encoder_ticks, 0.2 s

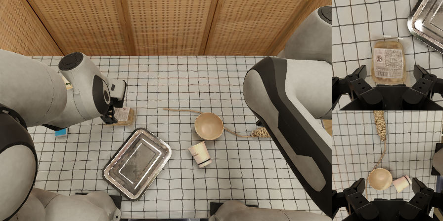R joints 1 -40 -1 -155 -1 112 44, 319 -247 294, -5 0 -100, -100 -3 5, 85. L joints -10 -2 6 -160 -25 157 66, 372 215 78, -1 -17 -99, -100 3 0, 85. Camera 62 5 866, 38 2 -93, 7 -100 1
2059,1596,2042,288,2041,3322,2550,85,1940,2028,2113,226,1765,3831,2794,85

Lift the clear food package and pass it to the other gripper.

2059,1596,2042,288,2041,3322,2550,85,1934,2052,2110,235,1743,3845,2814,85
